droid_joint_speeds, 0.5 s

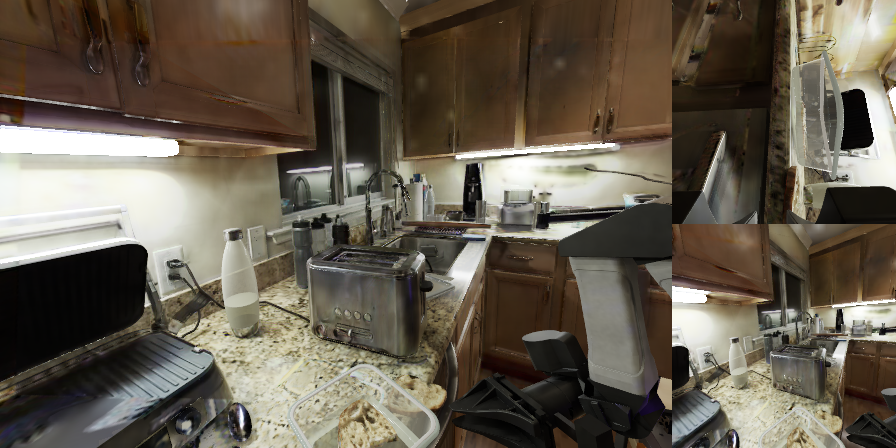R joints -26 121 18 74 -70 -111, 350 -10 -8, 68 71 -16, 19 4 98, 25. Camera 282 419 393, 56 -81 -18, -83 -56 -6

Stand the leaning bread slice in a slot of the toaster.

[0.10, 0.05, 0.10, 0.05, 0.09, 0.10, 0.64]
